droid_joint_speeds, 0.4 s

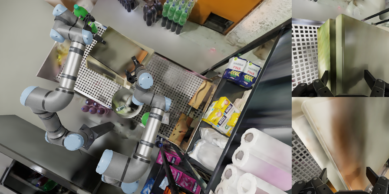R joints 106 -59 72 -132 -68 -135, 713 200 294, 33 49 -81, 30 76 58, 88. L joints 112 -50 50 -84 -127 20, 700 498 287, 14 -59 -80, 0 -81 59, 82. Camera 493 -39 1333, 6 5 -100, 58 -81 -1

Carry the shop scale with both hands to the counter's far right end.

[-0.05, 0.00, 0.00, 0.02, 0.02, -0.05, 0.00, -0.04, -0.01, 0.03, -0.05, 0.00, -0.06, 0.07]
